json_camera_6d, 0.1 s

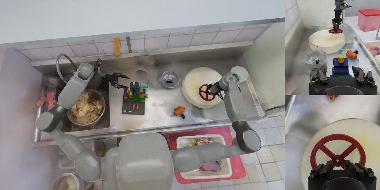R 534 -22 1196, 3 20 98, -54 -82 18, 28. L -103 -87 1032, 87 19 46, -4 95 -32, 68. Camera 1285, -2 -34 -94
{"right": {"position": [0.534, -0.022, 1.196], "rotation": [-0.839, 0.538, -0.082, -0.543, -0.820, 0.182], "gripper": 0.028}, "left": {"position": [-0.103, -0.087, 1.032], "rotation": [0.493, -0.260, -0.830, -0.037, 0.947, -0.318], "gripper": 0.068}}

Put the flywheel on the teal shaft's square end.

{"right": {"position": [0.476, -0.028, 1.179], "rotation": [-0.845, 0.490, -0.214, -0.515, -0.854, 0.078], "gripper": 0.000}, "left": {"position": [-0.103, -0.087, 1.033], "rotation": [0.493, -0.260, -0.830, -0.037, 0.947, -0.318], "gripper": 0.068}}
